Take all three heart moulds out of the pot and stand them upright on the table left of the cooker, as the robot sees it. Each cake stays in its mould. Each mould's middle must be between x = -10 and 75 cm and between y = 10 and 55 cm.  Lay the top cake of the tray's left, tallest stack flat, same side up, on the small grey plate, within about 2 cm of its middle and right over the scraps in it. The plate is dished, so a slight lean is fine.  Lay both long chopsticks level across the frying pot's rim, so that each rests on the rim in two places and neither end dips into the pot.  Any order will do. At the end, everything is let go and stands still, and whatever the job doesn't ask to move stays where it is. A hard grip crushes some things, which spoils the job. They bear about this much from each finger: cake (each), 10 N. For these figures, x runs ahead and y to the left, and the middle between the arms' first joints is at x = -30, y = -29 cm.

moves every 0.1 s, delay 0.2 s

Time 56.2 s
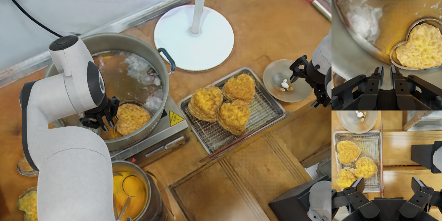C567 R600696350503600497549496413085e658608250 L453722332514596475577505563013e473620239

L505518503504502497500
L505513504504502497500
L504512504504501497500
L504511504504501498500
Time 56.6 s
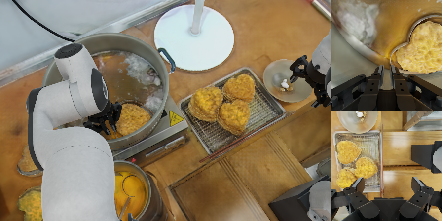C567 R600696350503600497549496413085e658608250 L454728332515595474579504561013e473621240

L504512504504501498500
L504513504504501498500
L504512504504500498500
L504509505504500498500
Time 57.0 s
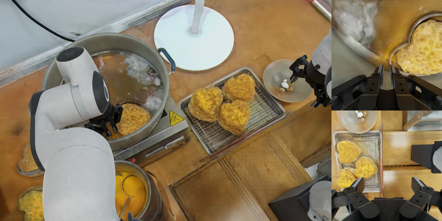C567 R600696350503600497549496413085e658608250 L455731331515595474579504561013e473622241

L503506505504500498500
L503504506504500498500
L503503506504500498500
L503503506504500498500
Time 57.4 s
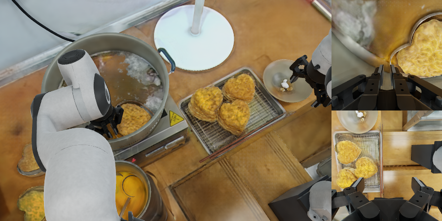C567 R600696350503600497549496413085e658608250 L455733331515595474579504561013e473622241

L502503504503501498500
L501502502
hold
hold
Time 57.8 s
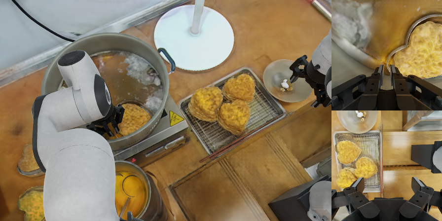C567 R600696350503600497549496413085e658608250 L456734332516596477580501560013e472622241

hold
hold
hold
hold
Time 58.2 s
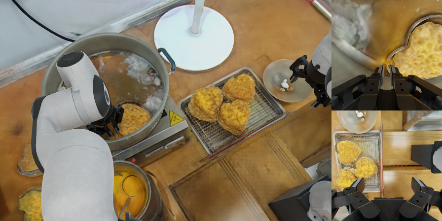C567 R600696350503600497549496413085e658608250 L456734332517596477580500560013e472622241

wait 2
L500502499
L500505498
L500505498
L500508498
L500509498500499500500
L500509499
L500507499
L499505500
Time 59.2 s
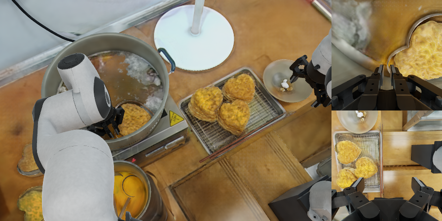C567 R600696350503600497549496413085e658608250 L456735331517596477580500560013e472622241

L499503501500500501528
L499503502500500501528
L499503501500500500525
L499503501500500500517
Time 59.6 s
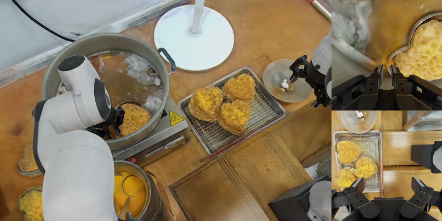C567 R600696350503600497549496413085e658608250 L456736331517596478580500561020e472622241

L499502501500500500509
L499502501
L499502501
hold
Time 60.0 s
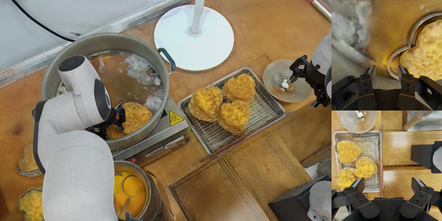C567 R600696350503600497549496413085e658608250 L456736331517596478580500561041e472622241

hold
hold
hold
hold
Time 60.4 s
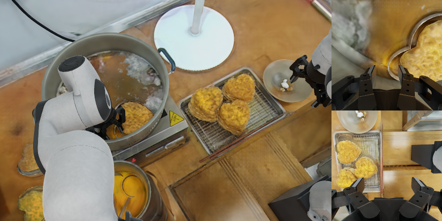C567 R600696350503600497549496413085e658608250 L456737331517596478580500561041e472622241

L501499502500500500473
L503499503500500500473
L503499503500500500475
L503499503500500500484
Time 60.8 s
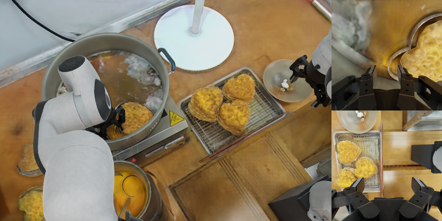C567 R600696350503600497549496413085e658608250 L456737331517596478580500561029e472622241

L503499503500500500493
L503499503
L502499503
L502499502
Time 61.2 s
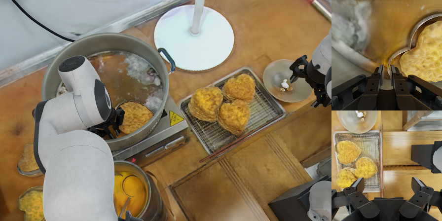C567 R600696350503600497549496413085e658608250 L456737331517596478580500561013e472622241

hold
hold
hold
hold
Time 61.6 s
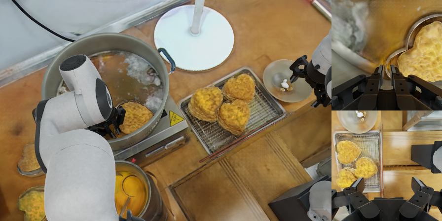C567 R600696350503600497549496413085e658608250 L456737332517596478580500560013e472623242

L500501498
L500503498
L501505497
L501506497
L501506497
L501507497
L501505498
L501503499
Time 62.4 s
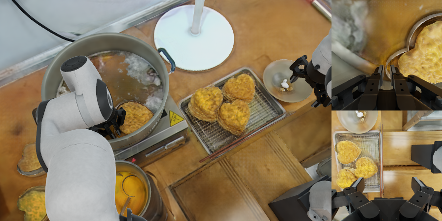C567 R600696350503600497549496413085e658608250 L456739332517596477580500560013e472623242

L501502499
hold
hold
L501501499501499501487
L501501499501499501487
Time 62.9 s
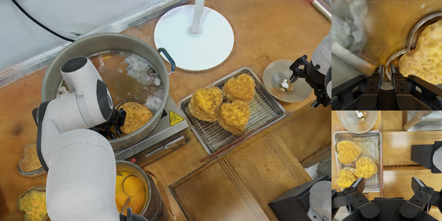C567 R600696350503600497549496413085e658608250 L457739332517596477580500560013e472624242

L501501498500499501489
L500501497500500500495
L501501497500500500495
L500501497500500500495
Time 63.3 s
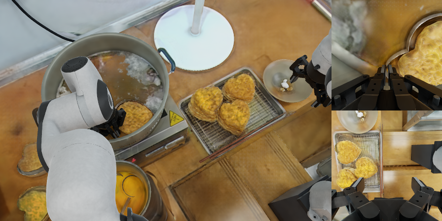C567 R600696350503600497549496413085e658608250 L457739332517596478579500561005e472624242

L500501497
L500501497
L500501497
L500501497
L501501497
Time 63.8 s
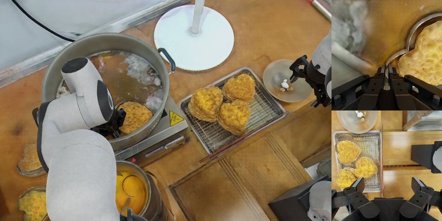C567 R600696350503600497549496413085e658608250 L457739332517596478579500561005e472623242

L501501498
L500491498
L500482498
L500467499
L500451499
L500435501
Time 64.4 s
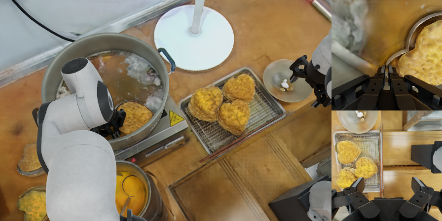C567 R600696350503600497549496413085e658608250 L457739331517596478579500561005e472623241

L499425502
L497439504
L495457504
L494475503
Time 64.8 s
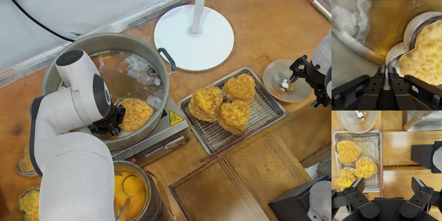C567 R600696350503600497549496413085e658608250 L458727331518596478579499561005e473619237

L493486503
L493489503
L493489504
L494491505
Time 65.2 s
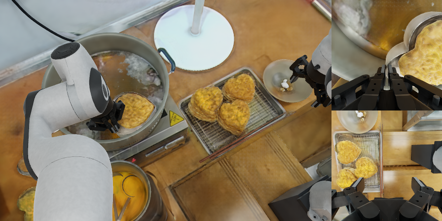C567 R600696350503600497549496413085e658608250 L458721330519596478579498561005e473617235

L495495504
L497499503
L499502502
L500503501
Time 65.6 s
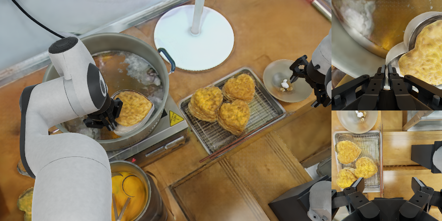C567 R600696350503600497549496413085e658608250 L457718331517596478579500561005e473617235

L501503500
hold
hold
hold
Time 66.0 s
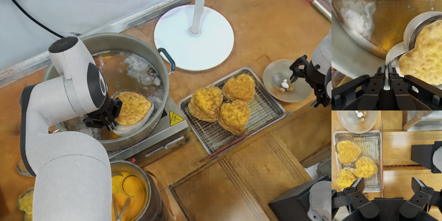C567 R600696350503600497549496413085e658608250 L457719331517596477579500561005e473618236

L501498500
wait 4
L501480499
L501461499
L496440494500502500496
L491426489501504501496
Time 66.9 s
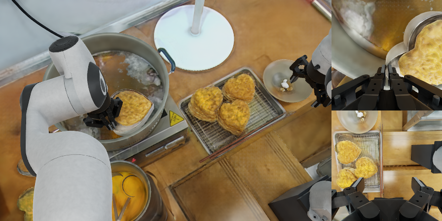C567 R600696350503600497549496413085e658608250 L457717332517596477579500561004e473617235

L480440478501508501496
L472459469501511500496
L467478463500514499496
L473494468499512499496
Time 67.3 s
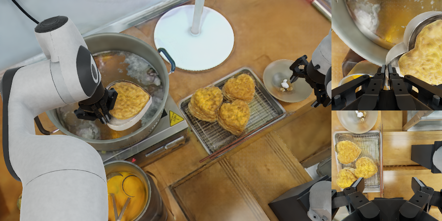C567 R600696350503600497549496413085e658608250 L454698329515596477582501558004e473614230

L474502465499513498496
L474505463500515499496
L472505458500517499496
L476503464501514499496
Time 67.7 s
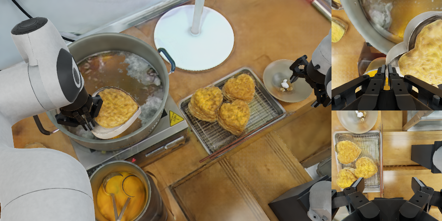C567 R600696350503600497549496413085e658608250 L445694322512596475588501548004e472610225

L475502464502514499496
L474503463502515499496
L470504461503517499496
L476505467503514499496
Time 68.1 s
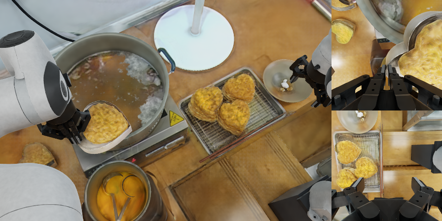C567 R600696350503600497549496413085e658608250 L437694312509596472593502536004e471608220

L475505466503515499496
L474505464503516499496
L471505461503517499496
L476505467503514499496
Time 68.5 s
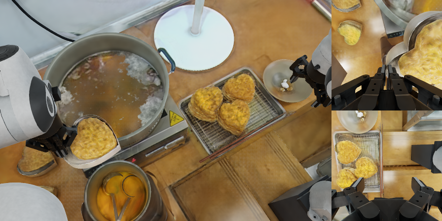C567 R600696350503600497549496413085e658608250 L429694303506596471597501524004e471606214

L475504466503515499496
L474504465503516499496
L471505463503517500496
L477505468503514500496
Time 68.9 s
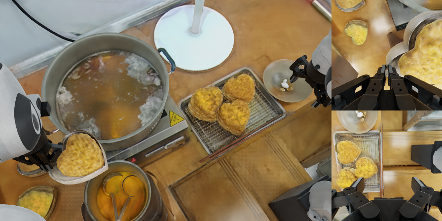C567 R600696350503600497549496413085e658608250 L420695293503596471599501511004e471604208

L476505467503515500496
L475505466503516499496
L472505463503518499496
L477505468503515499496
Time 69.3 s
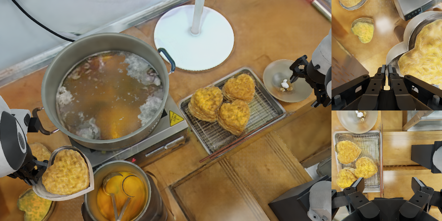C567 R600696350503600497549496413085e658608250 L412695284499596471600501498004e471602203

L476505467503515500496
L476505466503516500496
L473505463502518500496
L478505469502515500496
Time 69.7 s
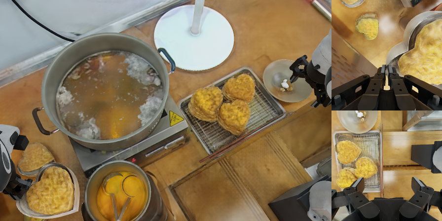C567 R600696350503600497549496413085e658608250 L403695275496596472599500485004e471602197

L478511468502515500496
L477516469503516500496
L475521466502518499496
L481519472502515499496
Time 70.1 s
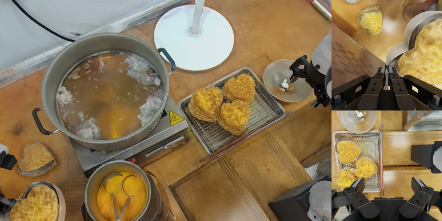C567 R600696350503600497549496413085e658608250 L395696266492596472596500472004e472601193

L486528477502513499496
L491536483502511500496
L493545485502511500496
L495539488501509500496
